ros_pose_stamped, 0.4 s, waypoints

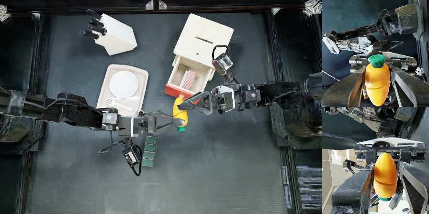R 9 -57 203, -9 100 2, 23 4 -97, 27. L -28 -56 194, -9 -99 6, 27 -8 -96, 29. Camera -98 -3 701, 21 -1 -98, -2 -100 1
right_pose: {position: {x: 0.0089, y: -0.0573, z: 0.2030}, orientation: {x: -0.690, y: -0.116, z: -0.052, w: 0.712}}
right_gripper: {position: 0.0273}
left_pose: {position: {x: -0.0280, y: -0.0558, z: 0.1939}, orientation: {x: 0.124, y: 0.676, z: -0.723, w: 0.069}}
left_gripper: {position: 0.0293}

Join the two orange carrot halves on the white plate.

right_pose: {position: {x: 0.0060, y: -0.0588, z: 0.2043}, orientation: {x: -0.689, y: -0.121, z: -0.049, w: 0.712}}
right_gripper: {position: 0.0164}
left_pose: {position: {x: -0.0235, y: -0.0544, z: 0.1960}, orientation: {x: 0.119, y: 0.677, z: -0.723, w: 0.074}}
left_gripper: {position: 0.0177}
